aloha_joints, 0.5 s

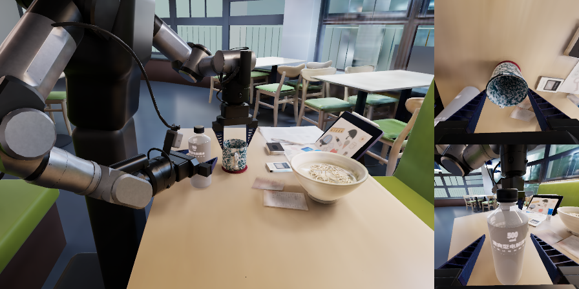R joints 9 -44 50 -96 -4 -37 -82, 225 -37 102, 58 82 0, 82 -58 0, 103. L joints -51 30 -46 -99 52 100 -77, 337 68 87, -1 0 -100, 97 25 -1, 89. Camera 254 -821 468, 2 92 -39, 100 -3 0
[-0.884, 0.523, -0.798, -1.734, 0.901, 1.741, -1.352, 0.86, 0.154, -0.770, 0.866, -1.679, -0.073, -0.644, -1.430, 1.00]

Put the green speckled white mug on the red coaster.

[-0.901, 0.533, -0.780, -1.761, 0.926, 1.770, -1.365, 1.00, 0.153, -0.770, 0.866, -1.679, -0.073, -0.645, -1.429, 0.46]
